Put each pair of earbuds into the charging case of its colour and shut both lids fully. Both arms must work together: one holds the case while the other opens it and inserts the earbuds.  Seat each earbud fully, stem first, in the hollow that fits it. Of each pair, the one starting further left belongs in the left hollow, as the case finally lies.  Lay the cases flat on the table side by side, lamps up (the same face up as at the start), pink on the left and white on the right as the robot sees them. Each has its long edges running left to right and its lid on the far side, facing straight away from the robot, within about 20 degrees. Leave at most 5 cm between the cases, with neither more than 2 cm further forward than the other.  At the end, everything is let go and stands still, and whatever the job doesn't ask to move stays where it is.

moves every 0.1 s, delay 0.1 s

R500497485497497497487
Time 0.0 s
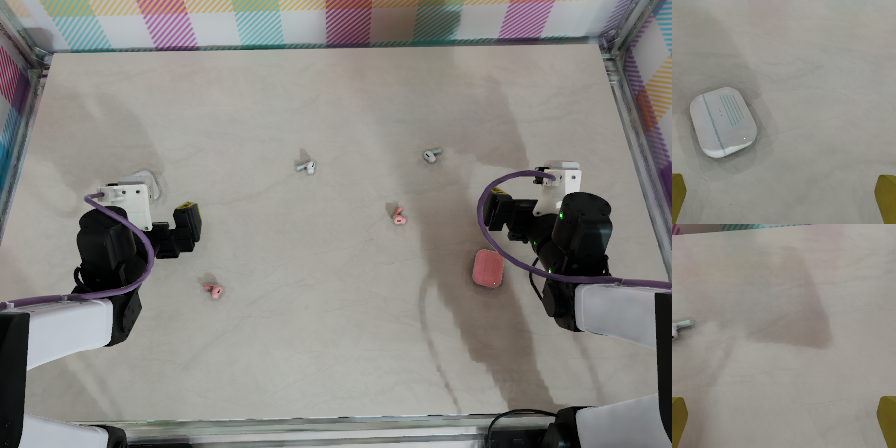C565 R574685352494548588600506504093 L428687348502551586600493502094

R500493471494494495487
R499490458492491492493
R498493458489487490500
R496504458484483488500
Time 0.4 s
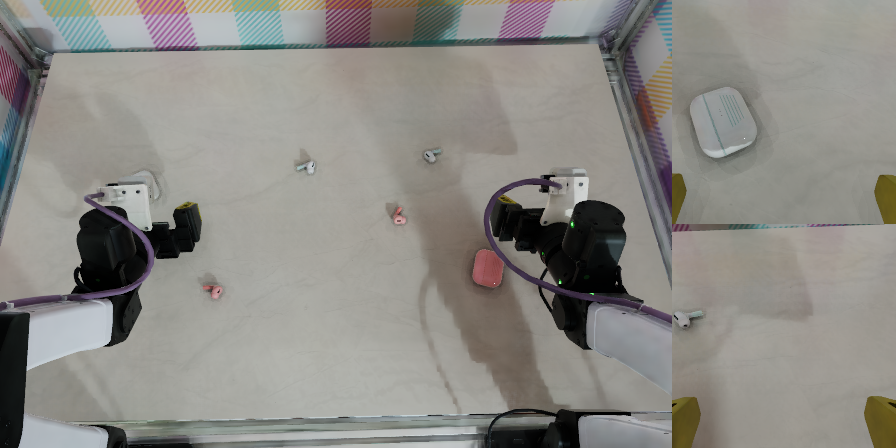C565 R575680346493549587600501507081 L428687348502551586600493502094

R494516460479480487500
R492517463478478488500
R491511469481476489500
R490504472484474491500
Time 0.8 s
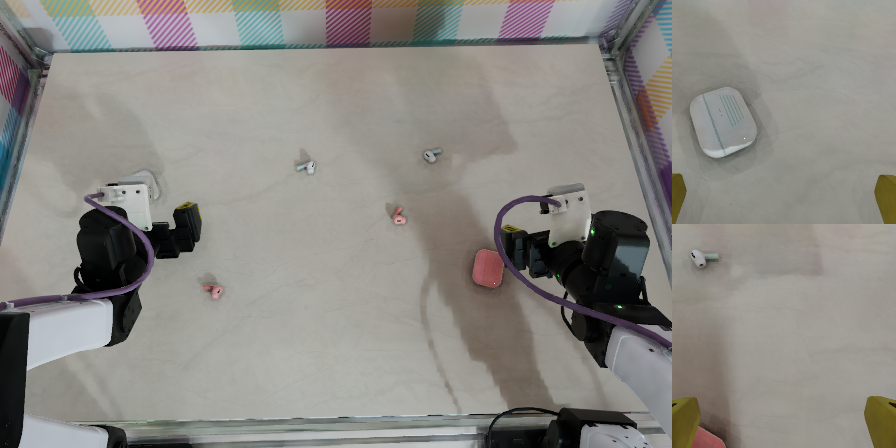C565 R575682335488563577597492523081 L428687348502551586600493502094

R489502473485473493500
R488502473486471494500
R487501473488470497500
R486503472488469499500
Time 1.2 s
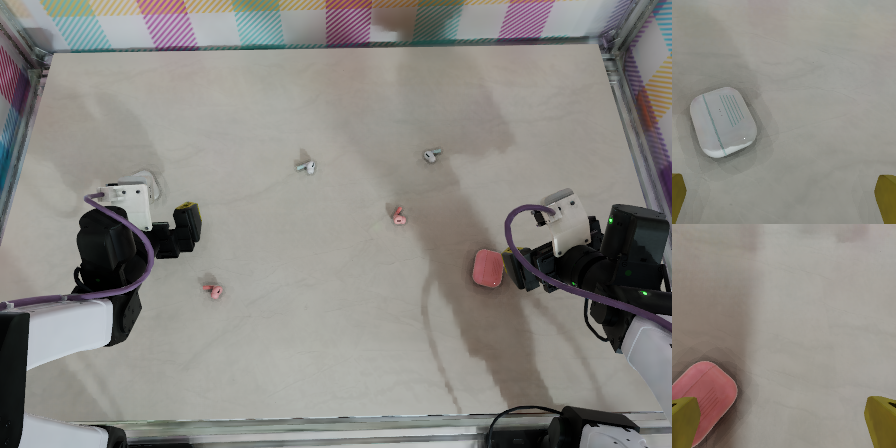C565 R575683329480573565590488541081 L428687348502551586600493502094

R485505471489469502500
R483504471491468505500
R482502472494468509500
R481500472497469512500
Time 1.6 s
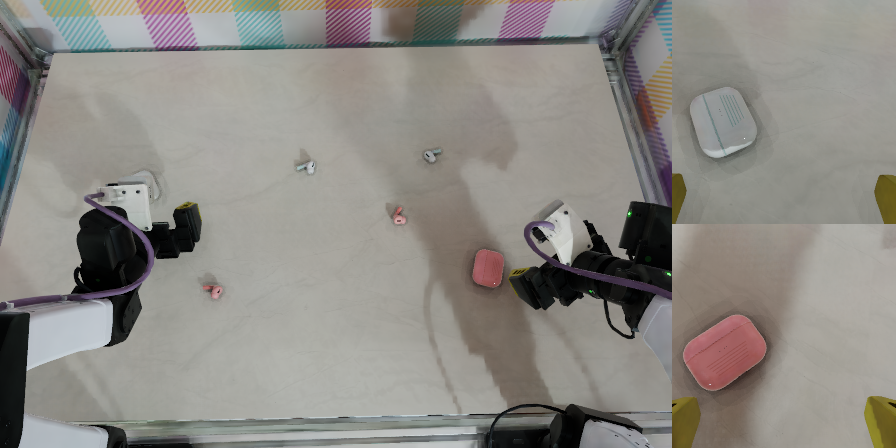C565 R574685322465580548575492566081 L428687348502551586600493502094

R480499474501470515500
R479498476504471517500
R479498483507472519500
R479497490510474521500
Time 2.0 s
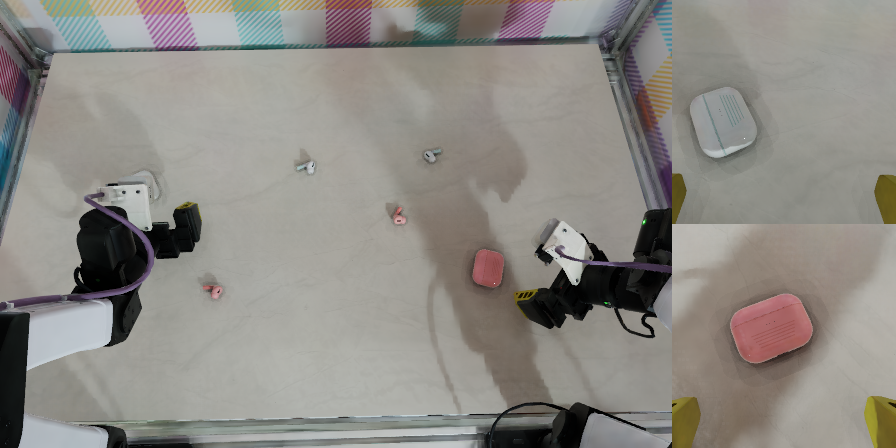C565 R573688316448577536557500583081 L428687348502551586600493502094

R481496500510479519500
R484493506509484515500
R486491509508488512500
R488491509506491511500
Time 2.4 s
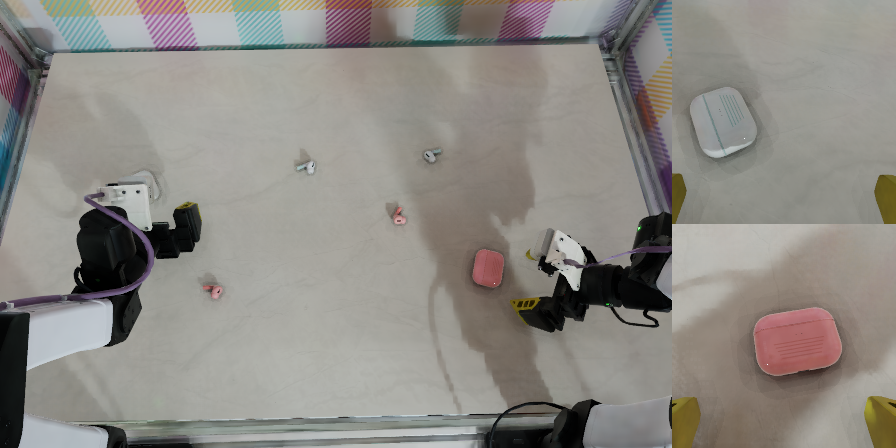C565 R571692316433568529540499592081 L428687348502551586600493502094

R489492507503493510500
R489493506502493510500
R489493506502493509500
R488494505501494510500
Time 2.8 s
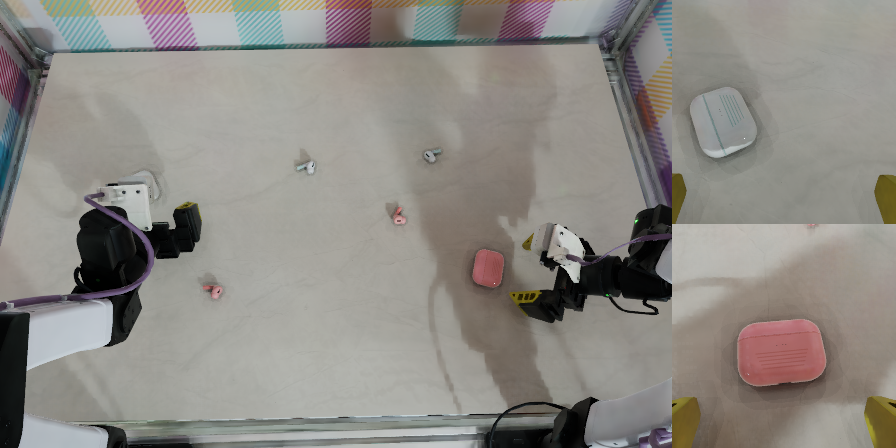C565 R571692319430565528535497594081 L428687348502551586600493502094

R488494502500495510500
R488492500499496509500
R489491498499497508500
R489490497499498508500
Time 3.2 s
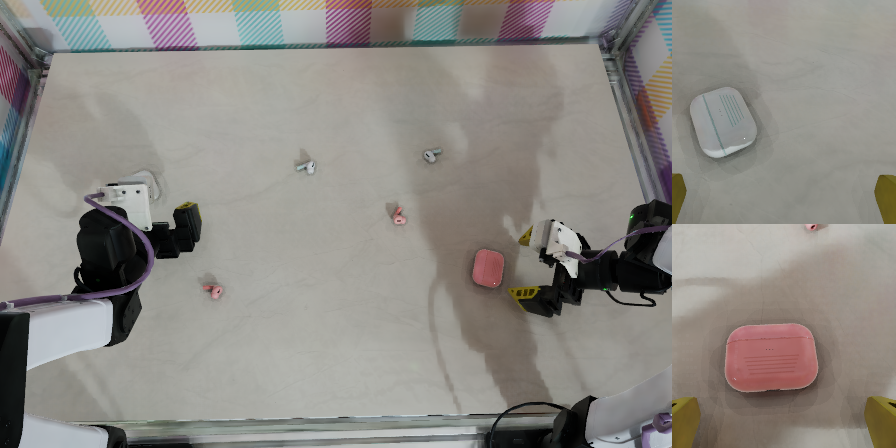C565 R570693322427563527531495595081 L428687348502551586600493502094

R490491496498498508500
R490491496498498508500
R491492495497499507500
R492494494496499506500
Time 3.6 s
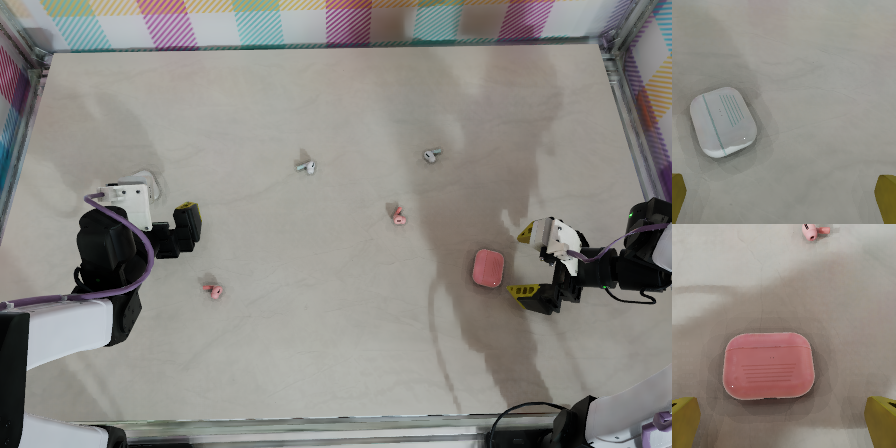C565 R569692322425561527529494595081 L428687348502551586600493502094

R495496494496500504500
R497498496497500502500
R499500498
hold
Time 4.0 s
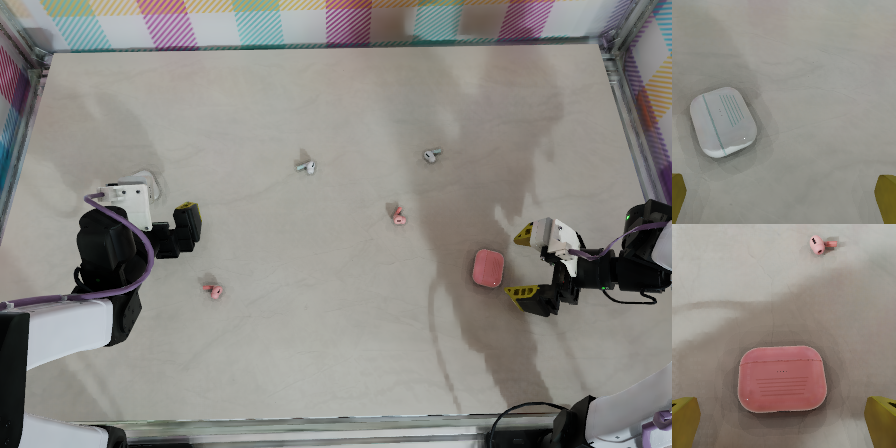C565 R568691321422558525529498596081 L428687348502551586600493502094

hold
hold
R496509502500498499500
R493515504500496499500
R493516505501496499500
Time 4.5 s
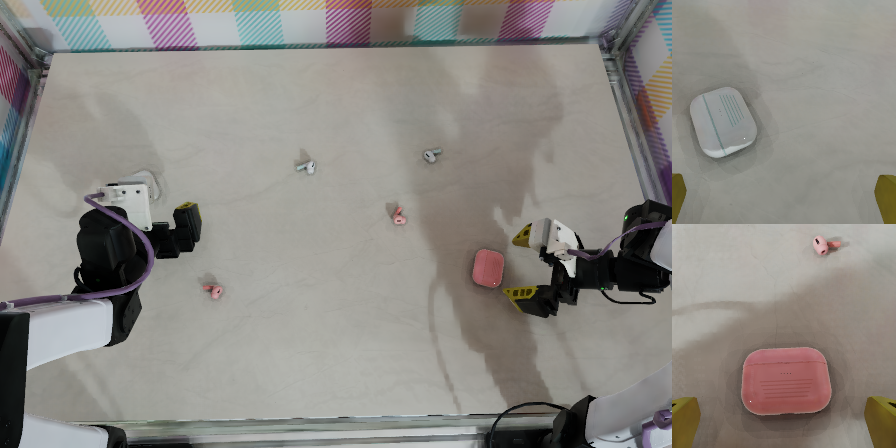C565 R567691321422558524529499596081 L428687348502551586600493502094

R496515508503498498500
R498512510505500497500
R497512509504500498500
R496513507503501498500
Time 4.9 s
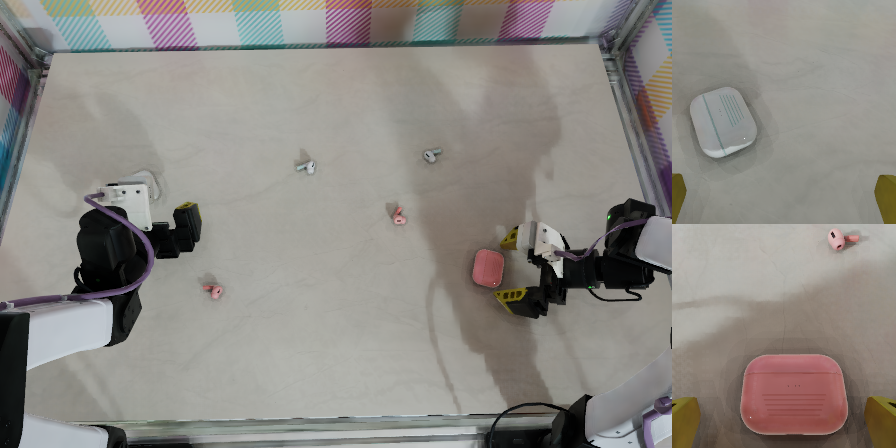C565 R564695321421558519524500597081 L428687348502551586600493502094

R497513504
R497512503
R497512503
R496512503
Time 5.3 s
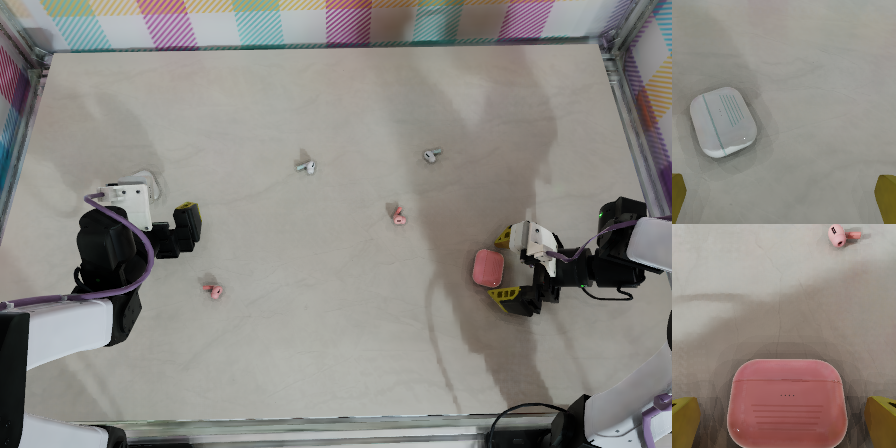C565 R563697322421558519523499597081 L428687348502551586600493502094

R497510503
R499508502
R501506502
R501505501
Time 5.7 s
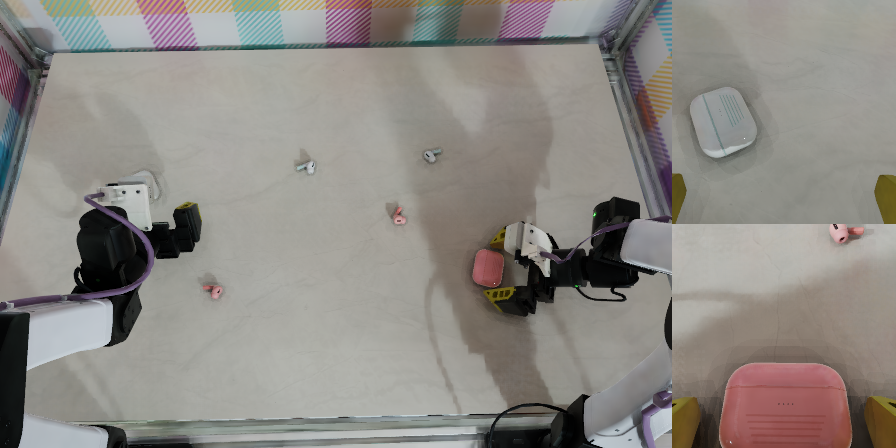C565 R562699323421558519523499597081 L428687348502551586600493502094

R500505500
R500505500
R501504500
R501502502
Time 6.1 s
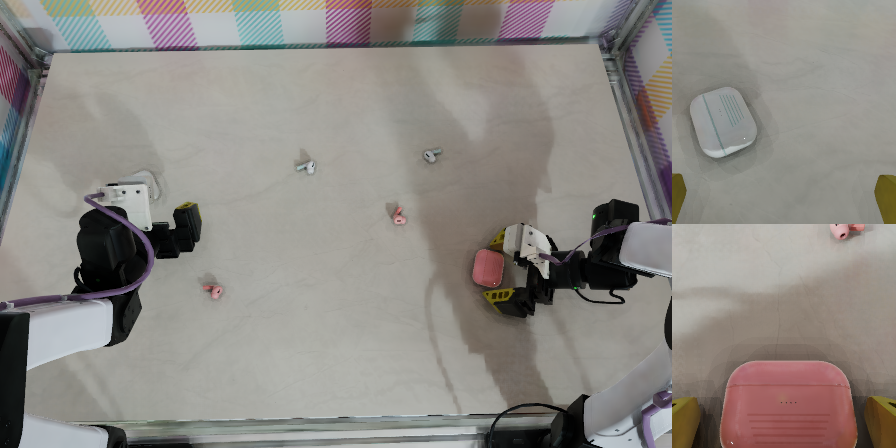C565 R561700322421559520524499597081 L428687348502551586600493502094

R501501502
hold
hold
hold
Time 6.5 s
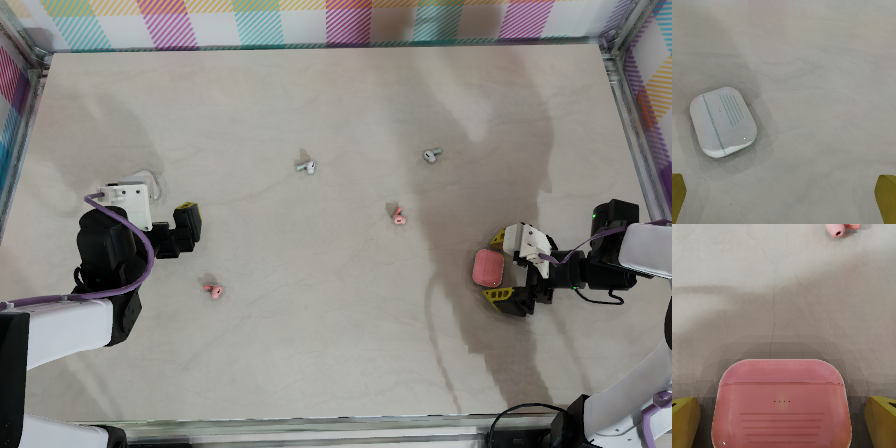C565 R562700323422559521525498597081 L428687348502551586600493502094

hold
R500500499499500500460
R500500499499500500460
R500500499499500500460
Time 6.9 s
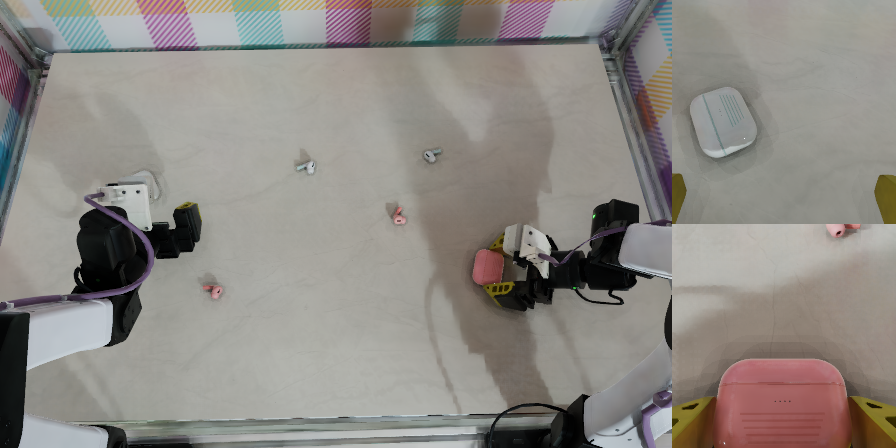C565 R562700323422559521525498597062 L428687348502551586600493502094

R500500499499500500460
R500500499500500500460
R500500499500500500460
hold
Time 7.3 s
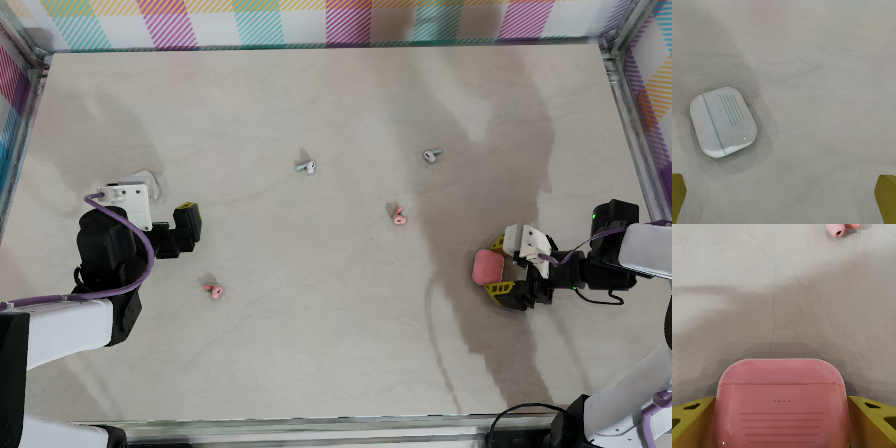C565 R562700323422559521525498597060 L428687348502551586600493502094

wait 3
L509488497497505503460
L518477494495511505460
L520470494495512506460
L528466495495517507460
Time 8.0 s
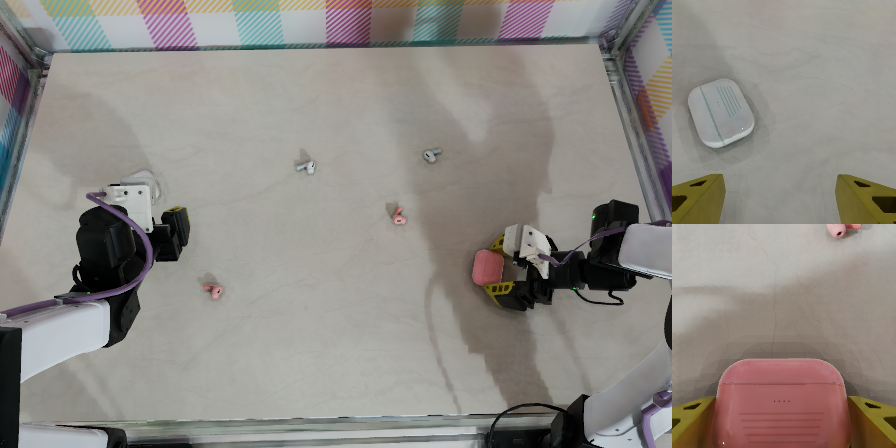C565 R561700323422558521525498597060 L429687346502554584600495501054

L533477490491520509460
L537486485488524510474
L539487483487525511492
L539486482488526511500
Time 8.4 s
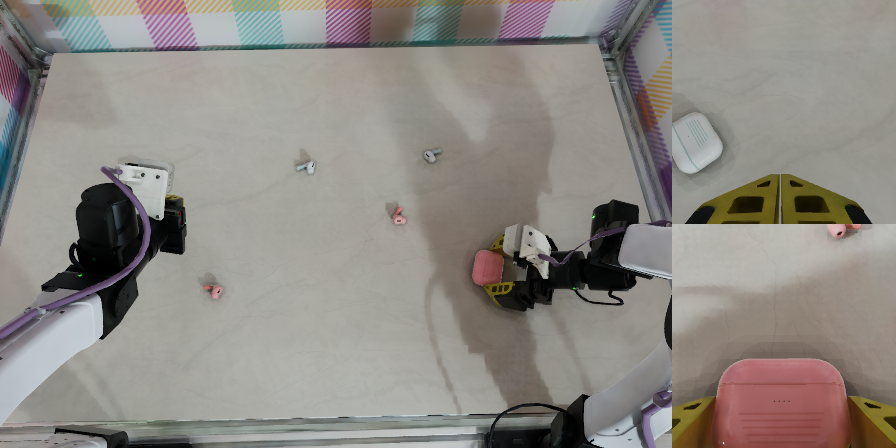C565 R561700323422558521525498597060 L439677346513559580598503482000

L539484481489527510500
L538484480490527509500
L538484480491527509500
L539484480491528508500
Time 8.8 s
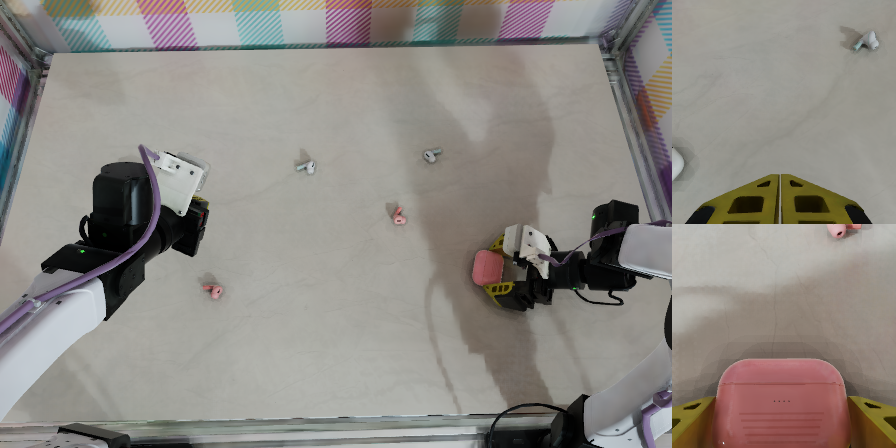C565 R561700323422558521525498597060 L450673343524569568591509459000

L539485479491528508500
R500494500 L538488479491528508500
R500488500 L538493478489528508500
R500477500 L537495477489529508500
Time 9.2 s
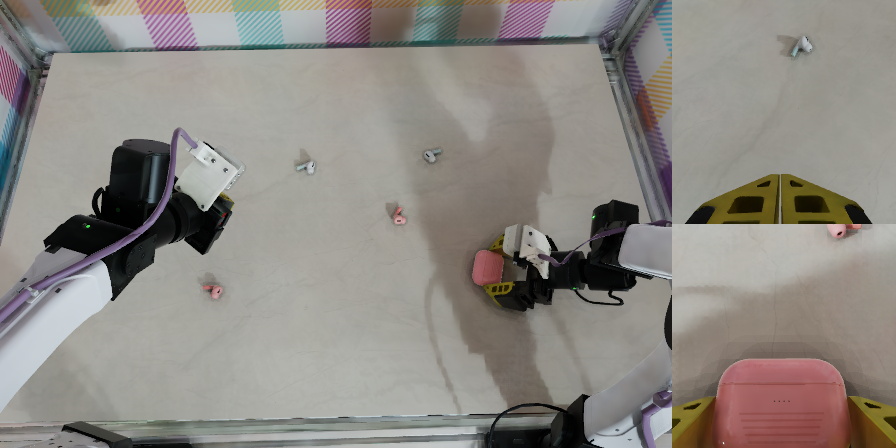C565 R561700323422558521525498597060 L462667340535574558577513437000

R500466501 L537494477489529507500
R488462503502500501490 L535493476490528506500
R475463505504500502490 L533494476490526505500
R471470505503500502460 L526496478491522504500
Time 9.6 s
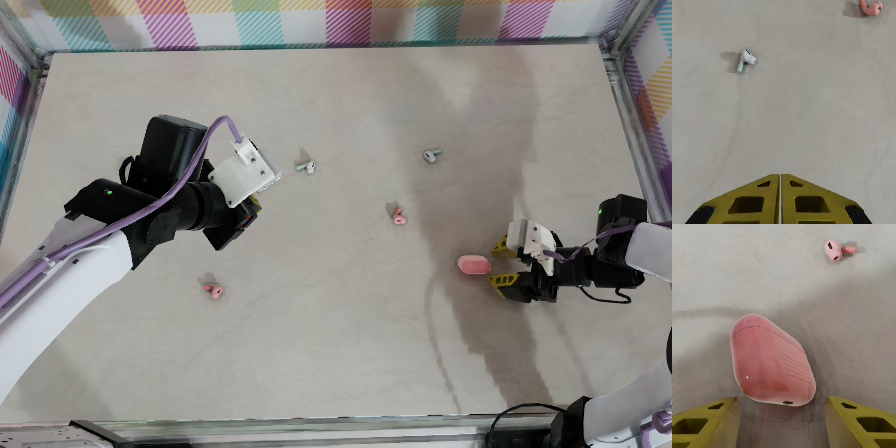C565 R561694322422558522525497597041 L472664338541580544560513421000

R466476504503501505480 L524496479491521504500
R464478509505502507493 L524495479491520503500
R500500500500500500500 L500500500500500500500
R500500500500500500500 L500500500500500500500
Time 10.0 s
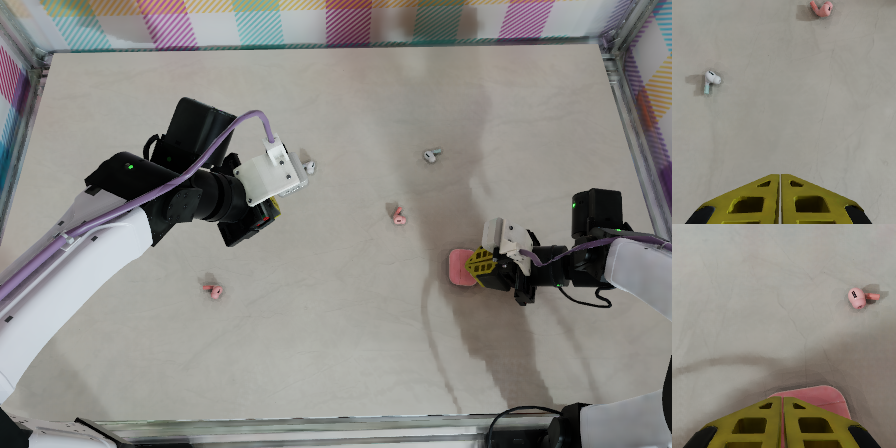C565 R549688319420557519521498598000 L480662335545584531543511410000

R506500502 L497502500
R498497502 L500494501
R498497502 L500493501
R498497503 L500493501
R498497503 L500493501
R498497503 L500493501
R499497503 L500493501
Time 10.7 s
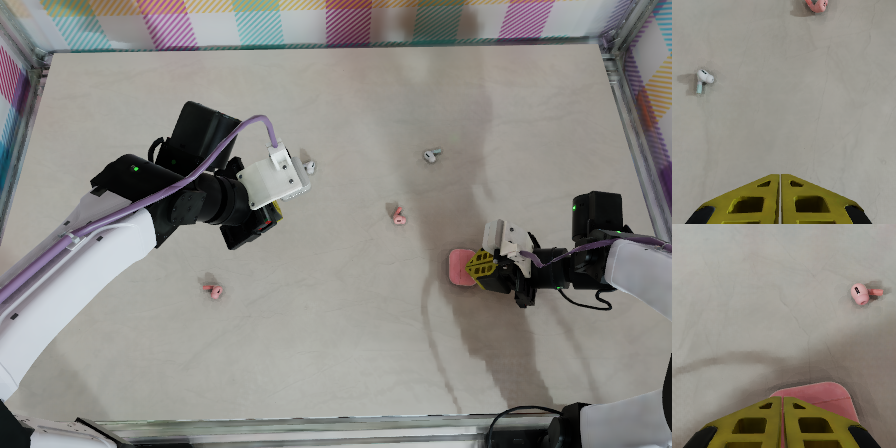C565 R550689319420557519523500597000 L480664334544584530542510410000

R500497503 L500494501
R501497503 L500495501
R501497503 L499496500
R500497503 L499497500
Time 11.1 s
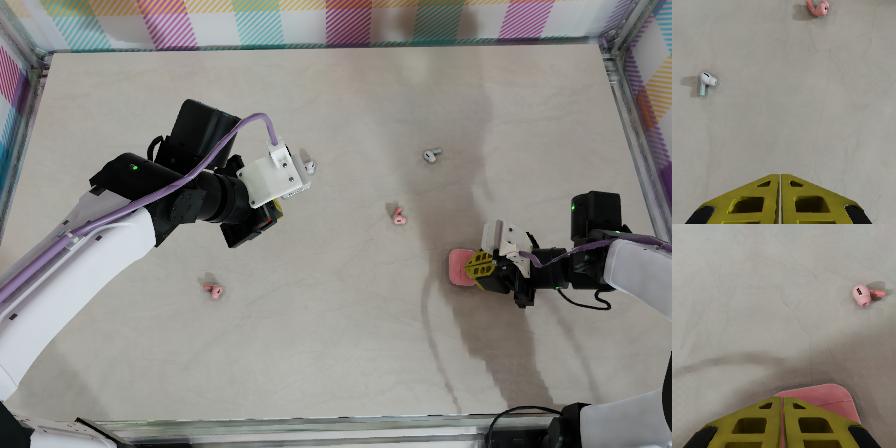C565 R550689319420557519522500597000 L480663335545584531542511410000

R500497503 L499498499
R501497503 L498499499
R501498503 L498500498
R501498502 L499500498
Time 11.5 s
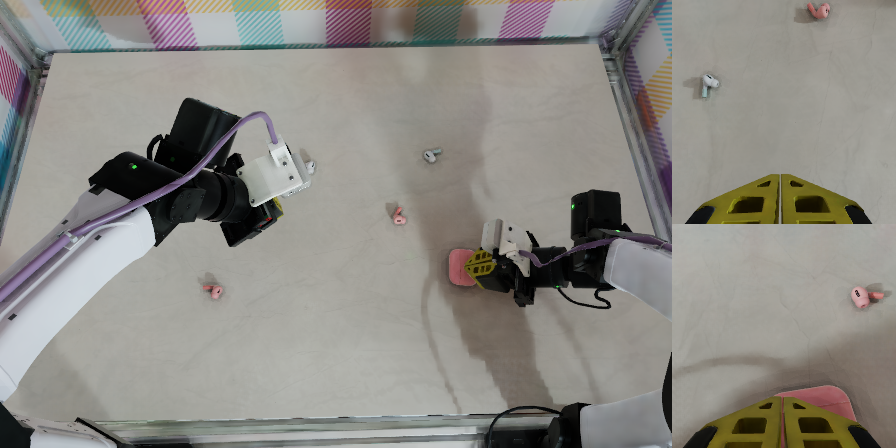C565 R550688319420557519522499598000 L480662335545584532542511410000

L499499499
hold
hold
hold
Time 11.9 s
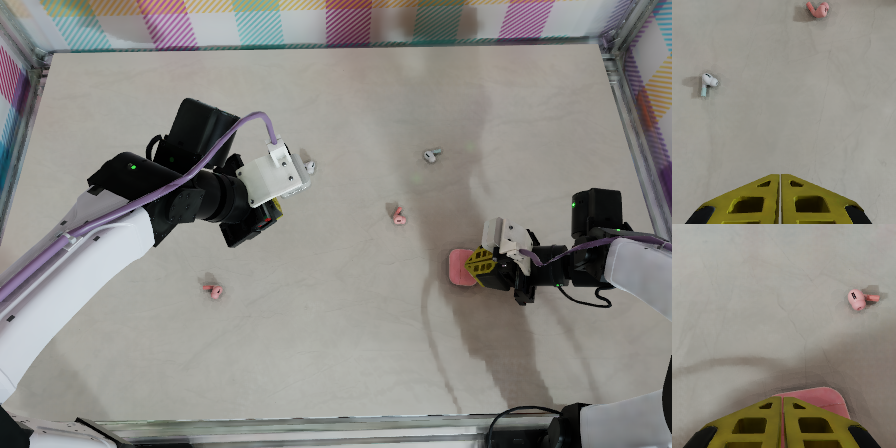C565 R550688320420557519522498598000 L480662335545584531542511410000

hold
R511492500499501494540
R521483501498502489540
R527481501497501485540
R527488497495501486540
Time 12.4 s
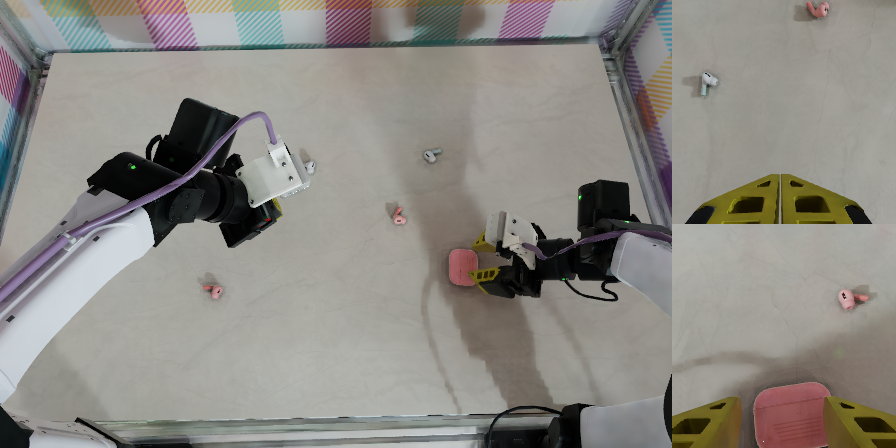C565 R552685321422560520522497597039 L480662335545584531543511410000

R523499490491500487534
R516505487491499491514
R514505489492499492500
R514506492494499493500
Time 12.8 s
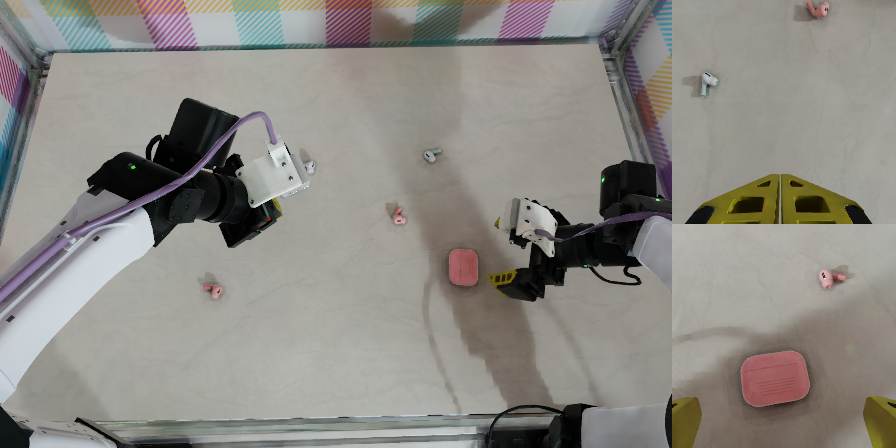C565 R559680322431570520523495597079 L480662335545584531543511410000

R514506494494499493500
R514506495494499494500
R513507495494499494500
R513509495494499494500
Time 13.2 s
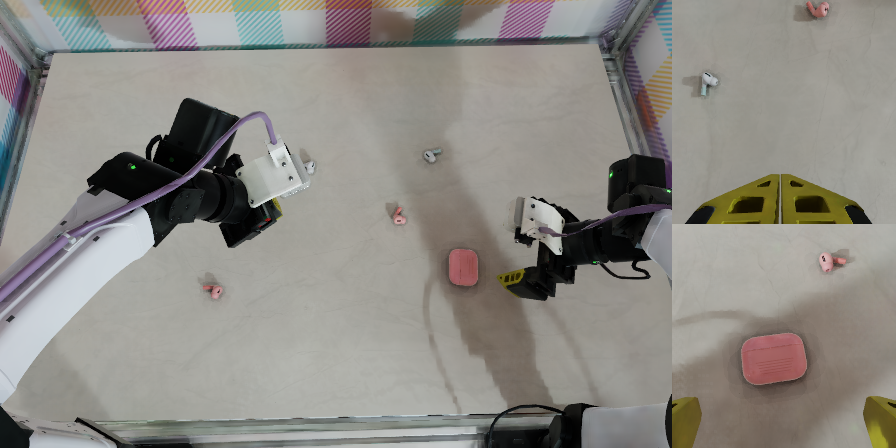C565 R562679322436574518522495597079 L480662335545584531543511410000

R511510494494499496500
R508510495494499497500
R505509495494499499500
R504509495495500499500
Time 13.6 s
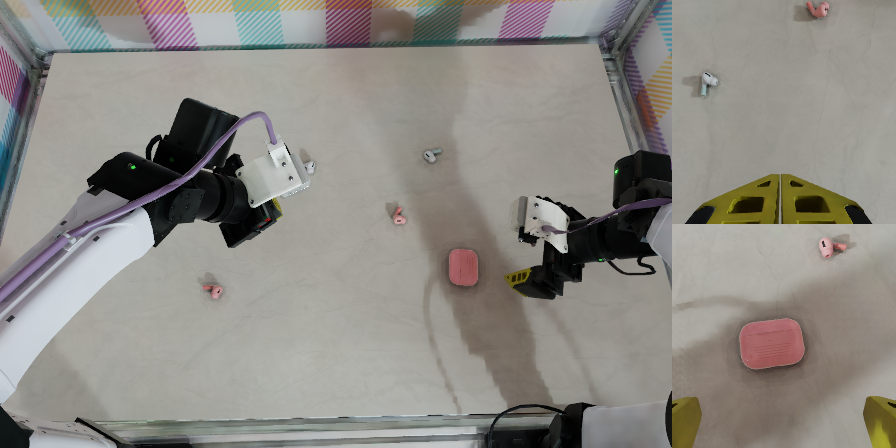C565 R565679322439578517521495598079 L480662335544584531543511410000

R503508496495500500500
R503508496496500500500
R502507496496500500500
R502504498
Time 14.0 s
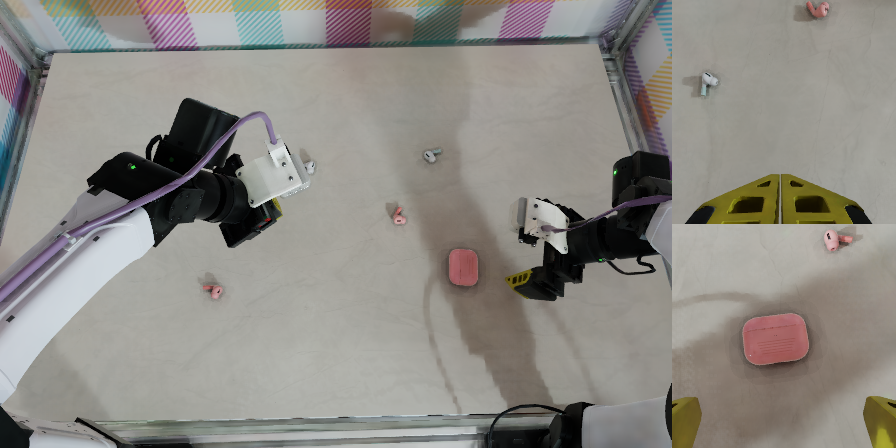C565 R565680322439578515520497598079 L480662335545584531543511410000

R501502498
hold
hold
hold
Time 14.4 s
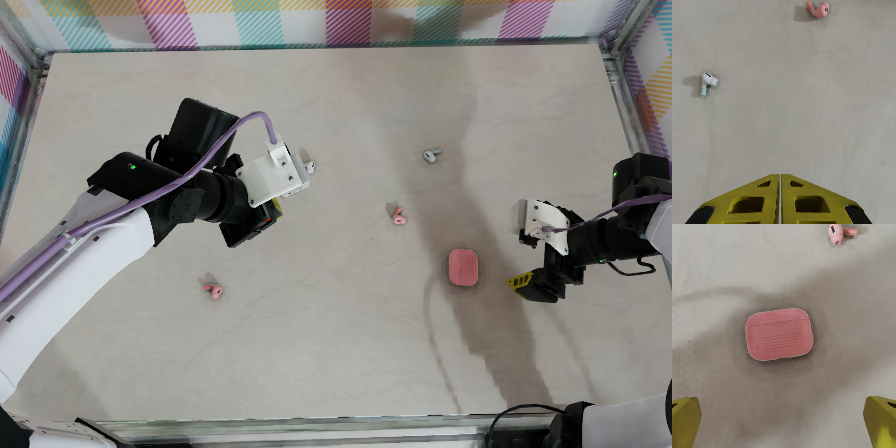C565 R566681321440579513520499598079 L480662335545584531543511410000

hold
R494500502501497506500
R489501503502494511500
R484507504503492516500
R481509505504492519500
R484506505505494516500
